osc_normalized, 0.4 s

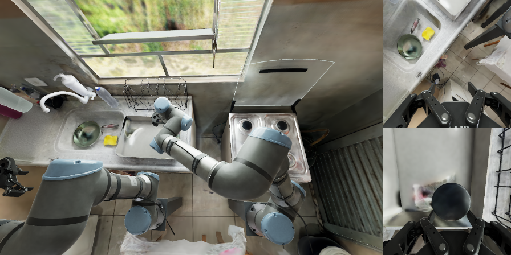R 500 200 168, 0 0 -100, 100 -3 0, 86. L 149 829 383, -1 0 -100, -77 -64 0, 88. Camera 145 -1 1083, 37 9 -93, 3 -100 -8

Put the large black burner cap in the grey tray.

[-0.002, 0.004, -0.136, 0.000, 0.000, 0.000, -0.09, 0.000, 0.000, 0.000, 0.000, 0.000, 0.000, -1.00]
